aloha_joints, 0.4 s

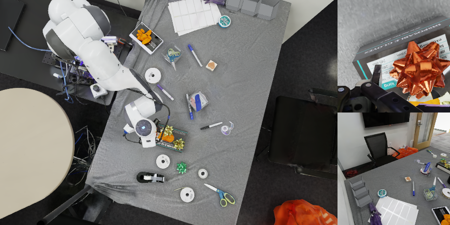R joints -27 30 -9 -116 9 146 -21, 485 -357 82, 0 1 -100, 38 92 1, 88. Camera 601 -371 1312, -4 12 -99, 96 30 0
[-0.477, 0.525, -0.161, -2.017, 0.149, 2.541, -0.369, 1.00]

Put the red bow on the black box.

[-0.458, 0.324, -0.190, -2.006, 0.085, 2.333, -0.329, 1.00]
